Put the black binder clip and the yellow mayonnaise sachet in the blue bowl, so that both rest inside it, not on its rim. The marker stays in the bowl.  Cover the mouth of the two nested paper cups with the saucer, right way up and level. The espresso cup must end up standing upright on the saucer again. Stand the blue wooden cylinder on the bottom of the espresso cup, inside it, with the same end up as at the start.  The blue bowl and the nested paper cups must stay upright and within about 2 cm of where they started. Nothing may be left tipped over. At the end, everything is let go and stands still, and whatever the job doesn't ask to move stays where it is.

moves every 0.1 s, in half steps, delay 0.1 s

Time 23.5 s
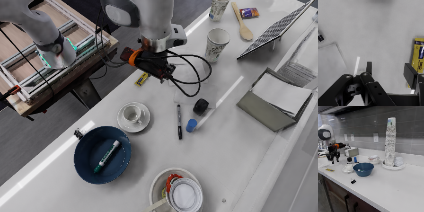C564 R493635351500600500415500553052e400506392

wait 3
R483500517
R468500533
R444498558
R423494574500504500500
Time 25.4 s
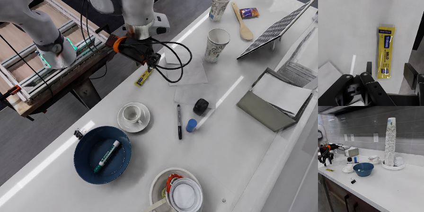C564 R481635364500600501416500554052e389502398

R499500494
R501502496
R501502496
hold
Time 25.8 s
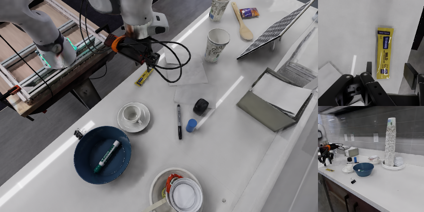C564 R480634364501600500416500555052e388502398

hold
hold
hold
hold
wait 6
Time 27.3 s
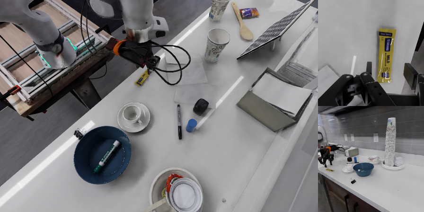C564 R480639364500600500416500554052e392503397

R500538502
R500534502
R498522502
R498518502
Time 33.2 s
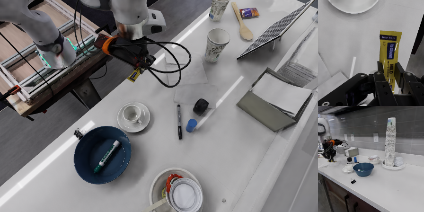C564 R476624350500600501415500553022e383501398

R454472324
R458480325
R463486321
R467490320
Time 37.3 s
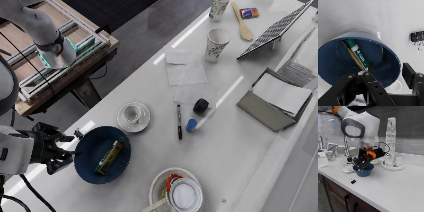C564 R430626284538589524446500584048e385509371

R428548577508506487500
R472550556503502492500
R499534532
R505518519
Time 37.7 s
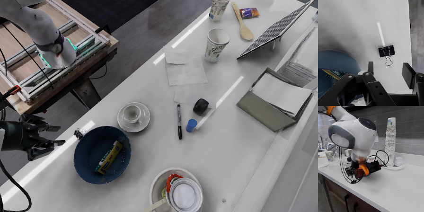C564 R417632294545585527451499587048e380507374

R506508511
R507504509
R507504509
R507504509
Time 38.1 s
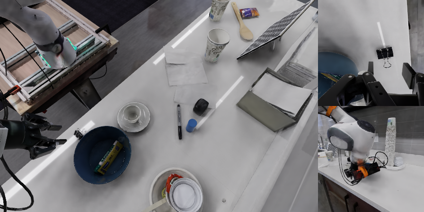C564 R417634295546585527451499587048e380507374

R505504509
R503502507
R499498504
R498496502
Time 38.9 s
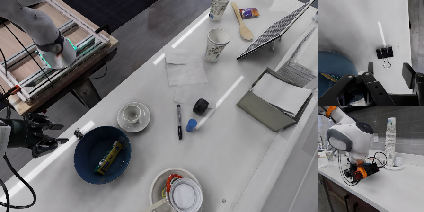C564 R418634295546585526450500587048e380507374

hold
hold
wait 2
R510518504503488496500
R519536507505478493500
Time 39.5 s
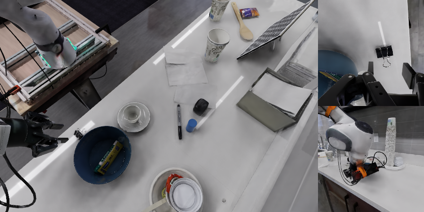C564 R418634296546585526450501587048e380507374

R519536507507480493500
R521544506509480495500
R522544502509480495500
R524540500507480495500
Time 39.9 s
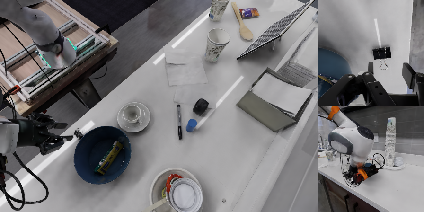C564 R420639299546583532442501581048e382508371

R523534498507484495500
R521530495507488497500
R519524495507492497500
R517522497505496497500
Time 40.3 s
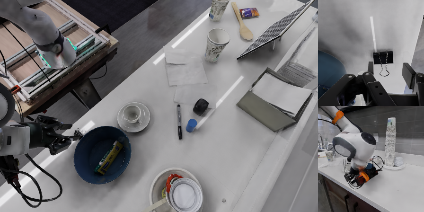C564 R422643300545582535437501578048e384510368

R516522499505496497500
R516522499
R514522498
R513518496
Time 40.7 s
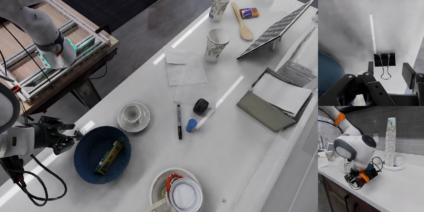C564 R423645301546581536437501577048e385511366

R509516493
R508512491
R508512491
R508512491
R508512491
R506510491
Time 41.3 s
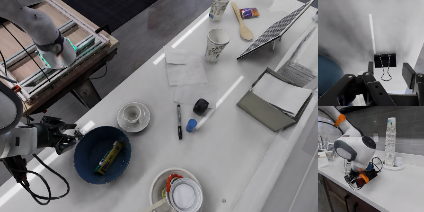C564 R424646301546581537436501577048e386512365

R504508490
R501504494
R499500496
R498496500
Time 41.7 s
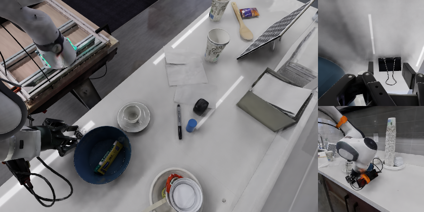C564 R425647300545581538436500577048e386513364

R498494502
R499494504
R499496504
R501496504
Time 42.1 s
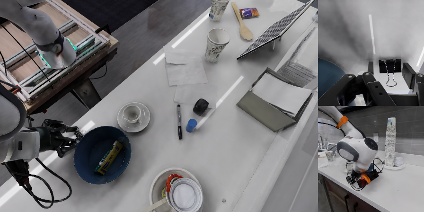C564 R425647300545581537436500577048e386513364

R501496504
R501496504500500500460
R500496502500500500460
R500496502500500500460
R500496502500500500466
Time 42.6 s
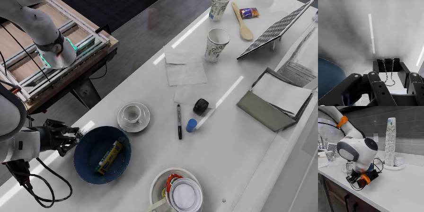C564 R425647300545581538436500577033e386513364

R500496502500502500468
R500496502500502500468
R500498502500502500468
hold
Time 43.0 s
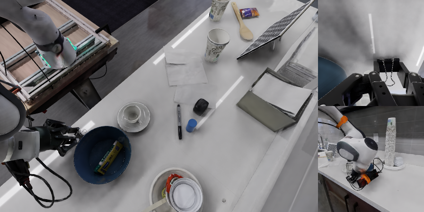C564 R425647300545581538436500577033e386513364

hold
R497500504
R497500504
R490484496
R482468489
R473454481
R466444474
R460442471
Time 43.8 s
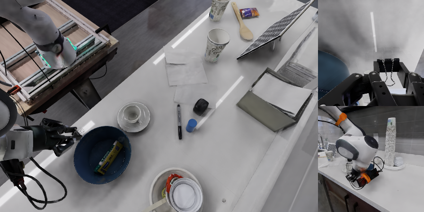C564 R424643299548580537437502578033e384512365

R459444469501496506490
R467462476501496508490
R478482484501496508490
R485498491503496509490
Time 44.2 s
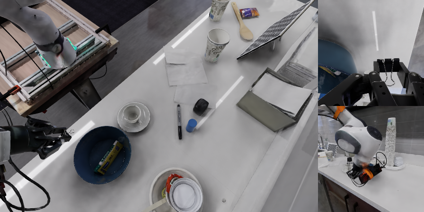C564 R419634295549580536438503578033e382510368

R488504496503496509490
R488506496503496509490
R489506494503496509490
R491506492501496506490
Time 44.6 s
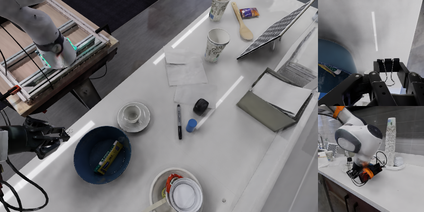C564 R419634295548580537437502578033e381510368

R495506493
R499508494
R501508496
R500506498
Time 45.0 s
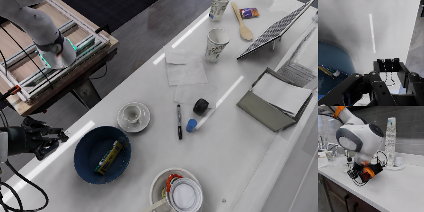C564 R418634295546581537436501577033e382510367

hold
hold
hold
hold
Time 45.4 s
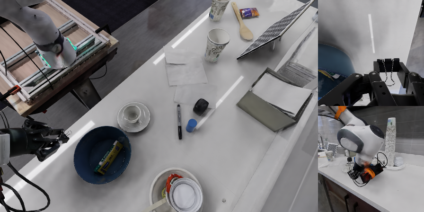C564 R418635294545581538436500577033e382510367

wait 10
R504474501497512504490
R506452499495522505490
R540432488492544511490
R574422480489562516490
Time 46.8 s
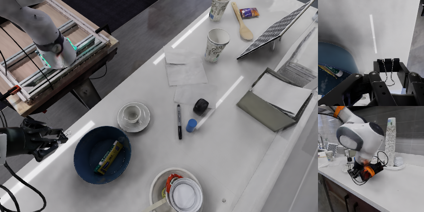C564 R419632293546582535440499580033e382509369

R614446472488578522490
R643476469488588524490
R634538474492596525490
R613590476494600525490
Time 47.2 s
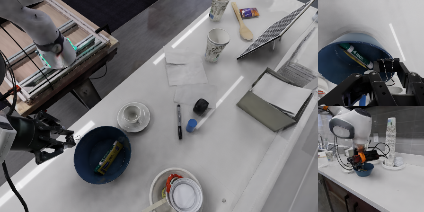C564 R438623287543590510478500598033e383505379

R565612485500600526490
R529616487504600527490
R504592487504590525490
R492568485504580523490
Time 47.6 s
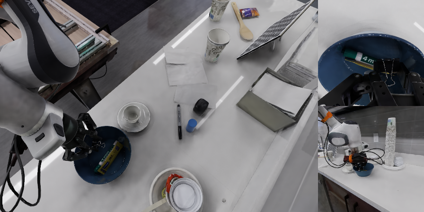C564 R447636286533594494521499598033e389507378

R490542486503560517490
R490528486500544510490
R492518487499526506514
R492514488497514504514
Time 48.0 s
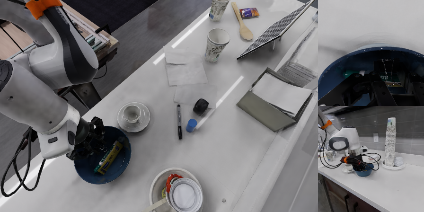C564 R447642286522597489548498588033e393509376

R493512491497508504514
R495512491495506503508
R497512491495504503500
R497512491
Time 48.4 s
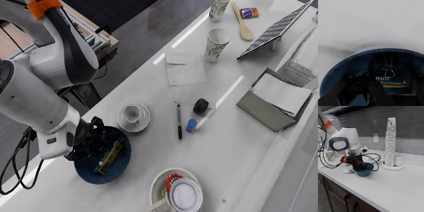C564 R446642285521597489551499586047e394509376

R497512495
R496510497
R498506500
hold
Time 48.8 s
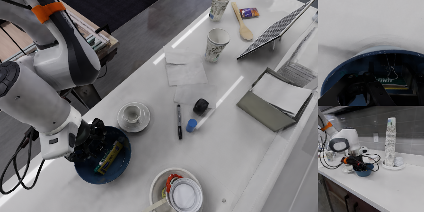C564 R446643284520597487552501585047e394509375

hold
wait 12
R500472500497504504500
R498448500492506509500
R512416516485510516500
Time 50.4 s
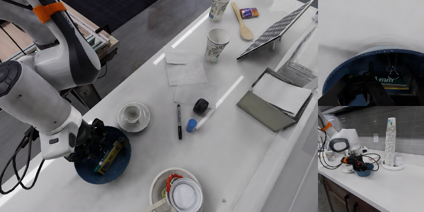C564 R446642284518597485553503585047e394509376

R512428522490508512500
R523412542487512516500
R538434565484514522491
R536452561484514522491
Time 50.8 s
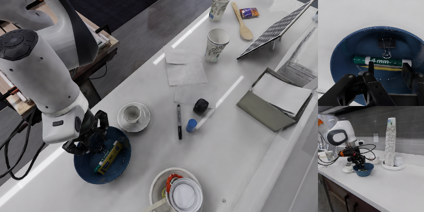C564 R449631286509597476555515582046e390506383

R560466587479518527493
R574478602474520534494
R592484615468522543494
R608484619464522547489
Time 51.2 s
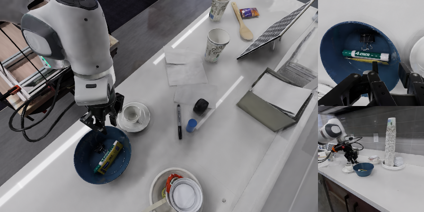C564 R458626300493593465557532575034e388504389

R617486615462522548493
R621504603464522549491
R622526597465520549500
R607564575470516546500
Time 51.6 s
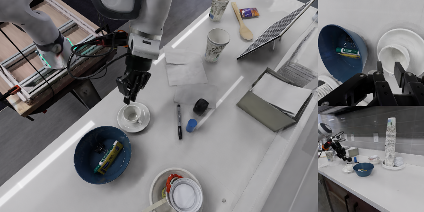C564 R473622321470582451554557562022e399506393

R592594556473514542500
R563600525480512533500
R538590502488510524500
R524558490493508515500
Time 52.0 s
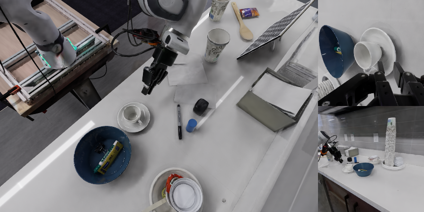C564 R484632332454568443545573551021e419516395

R514528488496506510500
R512508492499504506500
R507502495
R505504497501502504500
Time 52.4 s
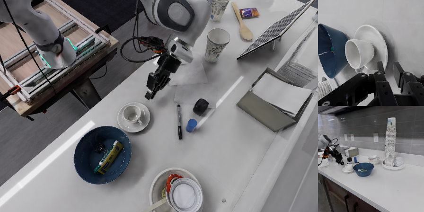C564 R486637331451565442544576548021e426521394

R502506498501502506500
R502508498503502505500
R502510500
R504510501
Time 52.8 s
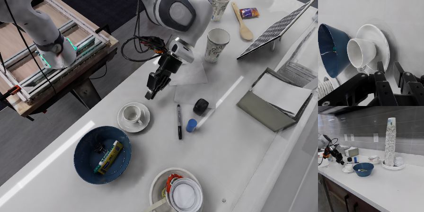C564 R486637330450564442543577547021e427522394

R501506504
R501502504
R499500506
R499498506
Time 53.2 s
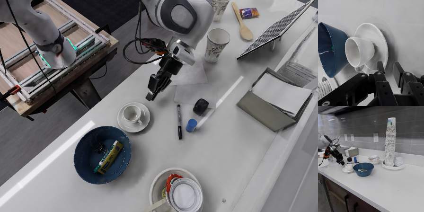C564 R486638330449564442542577548021e428523394

R497500506
R497500506
R497498504
hold
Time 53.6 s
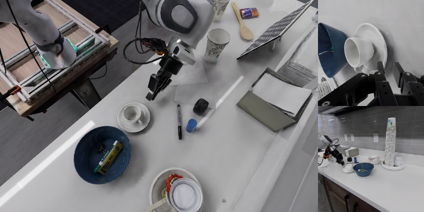C564 R487638331449564443543577548021e428523393

hold
hold
hold
hold
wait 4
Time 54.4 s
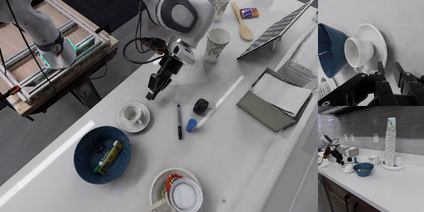C564 R487638331449565443543576548021e428523393

hold
R496502499
R489514490
R481526483
R483524483
R486530477
R490532476
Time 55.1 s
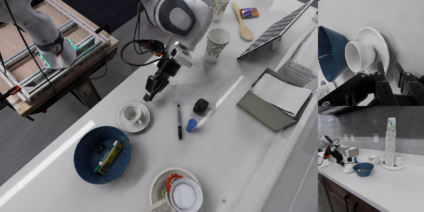C564 R484639330447564444543577548021e427523393

R492532474
R498528477
R500526478496496497500
R500524478494496499500
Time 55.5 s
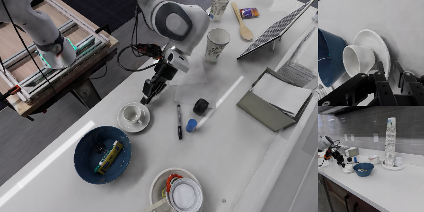C564 R481642328447565446543576549021e427523392

R500524476494494499500
R500522476494494497500
R500522474494494497500
R499520471494494497500
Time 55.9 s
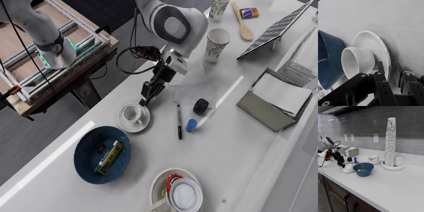C564 R480643327447565446543576549021e427523391

R502516474494494497500
R506514477494494497500
R507512481494494497500
R509512483494494497500
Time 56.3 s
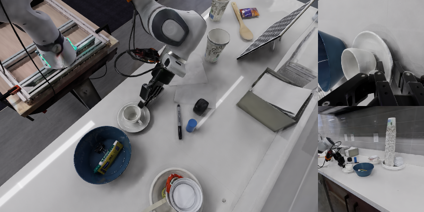C564 R479644326446565446543576549021e427523391

R509512483494494497500
R509512483494494497500
R506510487494496497500
R505508493
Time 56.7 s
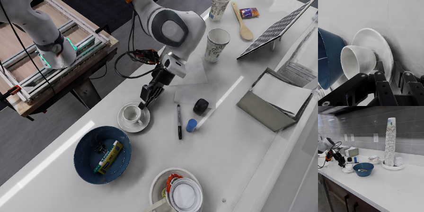C564 R479645324448565445542576549021e427523390

R503506496
hold
hold
hold
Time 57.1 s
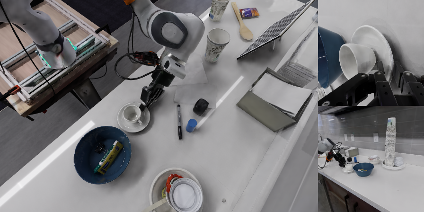C564 R480646323449565443543576548020e428524390

hold
R502500502500500502480
R502500502500500502480
R502500502500500502483
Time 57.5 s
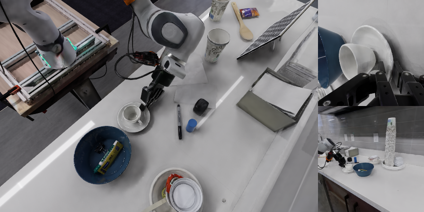C564 R480646324449564443543577548008e428524390

R502498500500500500493
R500494498500500500495
R501492496500500500495
R500492498500500500495
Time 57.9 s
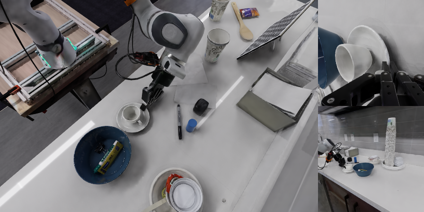C564 R480647324449564443542577548006e428524391

R502492498
R502492500
R502492500
R500494502
